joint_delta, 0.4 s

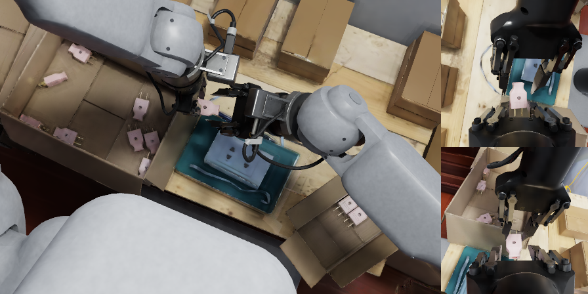R joints -12 47 -43 110 16 -32 -44, 357 70 154, 1 64 -77, 97 19 17, 44. L joints 117 73 -56 -115 -96 25 9, 353 95 145, -1 -13 -99, -98 -17 3, 28. Camera 95 -55 1256, 18 8 -98, 39 -92 0

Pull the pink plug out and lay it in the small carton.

R513505475493510505518456 L500500500500500500499472
